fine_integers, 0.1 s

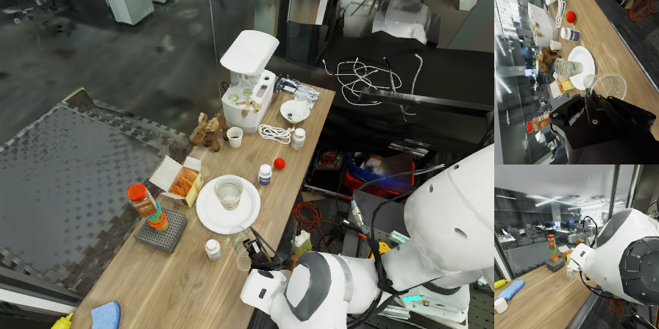R 476 157 134, 63 -51 -59, -46 36 -81, 2. Camera 387 364 835, 23 -52 -82, -91 -41 0
47624,15694,13367,-10799,22500,-11543,210

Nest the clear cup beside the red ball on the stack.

47347,14022,14765,-12233,23075,-9705,0
